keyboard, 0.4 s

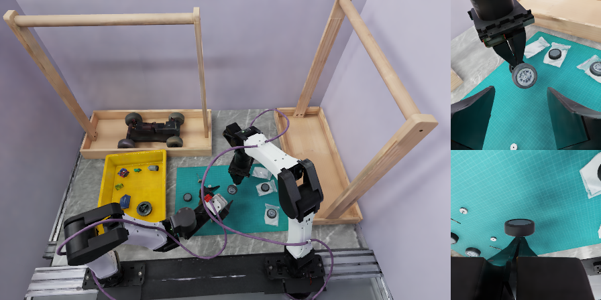R 52 881 463, -2 100 6, 93 4 -37, 1. L 1 833 378, 69 3 72, 70 22 -68, 65. Camera 972, 1 82 57, 100 -1 0

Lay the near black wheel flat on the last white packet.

R> d1 w7 k4 e5 x1 L> d2 f2 w2
